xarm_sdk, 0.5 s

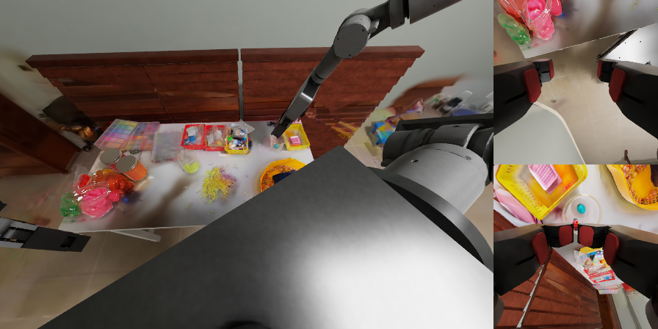R 519 -449 111, 26 16 -95, -50 87 0, 2. L 447 370 218, -1 1 -100, -71 -70 0, 106. Base. Head -32 58. Camera 131 -31 688, 44 -28 -85, -53 -85 0
right.set_servo_cartesian([519.0, -448.8, 110.5, 179.8, 17.8, -150.0])
right.set_gripper_position(16)
left.set_servo_cartesian([447.4, 369.7, 218.3, -179.7, 0.8, -45.4])
left.set_gripper_position(850)
base.move(0.0, 0.0, 0.0)
head.move(-31.9, 58.0)

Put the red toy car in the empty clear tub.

right.set_servo_cartesian([515.4, -448.4, 112.5, 179.7, 17.3, -149.6])
right.set_gripper_position(287)
left.set_servo_cartesian([447.4, 369.6, 218.1, -179.8, 0.8, -45.5])
head.move(-31.9, 57.9)
